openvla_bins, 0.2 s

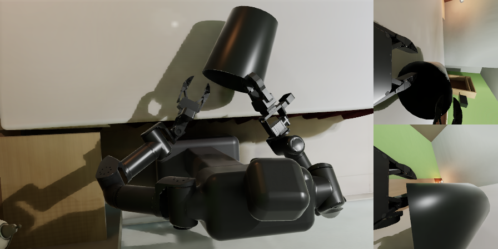R 237 -184 1349, -54 -82 -17, -39 7 92, 43. L 55 -179 1433, 41 -89 18, 89 44 15, 62. Camera 2147, 16 7 -99

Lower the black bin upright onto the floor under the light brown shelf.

124 145 126 128 127 127 140 134 128 130 128 128 128 165
